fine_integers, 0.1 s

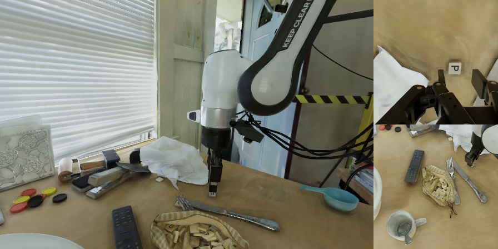R 533 -9 37, 1 0 -100, -17 99 0, 42. Camera 500 452 313, 23 -95 -23, -97 -24 2
53342,-911,3693,-2657,31190,-13,4197

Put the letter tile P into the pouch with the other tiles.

53234,-961,2842,-2561,31269,-42,4199
